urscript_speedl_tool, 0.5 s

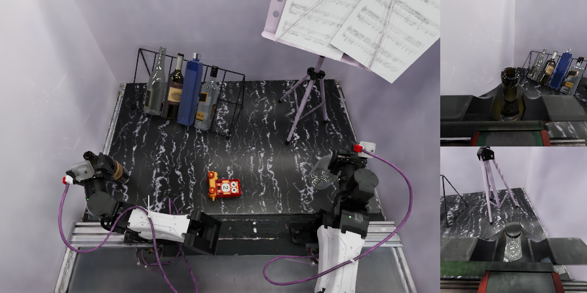R 387 722 397, 20 10 97, 98 0 -20, 31. L -413 680 366, -29 -24 93, 95 0 30, 29. Camera 944, -2 86 51, 100 2 0

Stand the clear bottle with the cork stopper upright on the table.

speedl(in_tool([0.000, 0.000, 0.000, 0.00, 0.00, 0.00]), a=5) # right
rq_move(255) # right
speedl(in_tool([-0.006, -0.005, 0.020, 0.01, -0.10, 0.00]), a=5) # left
rq_move(255) # left
